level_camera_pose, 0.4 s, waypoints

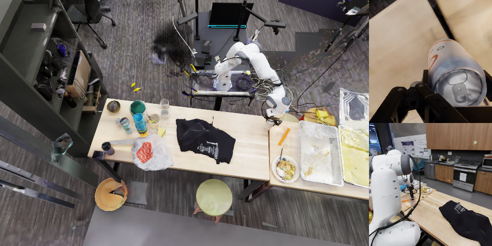R 729 1773 937, -1 100 1, 77 2 -63, 67. Camera 1897, 0 88 47, 100 0 0
R682943484499600501577502437067

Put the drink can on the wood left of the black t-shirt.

R670944489500600500585500447027
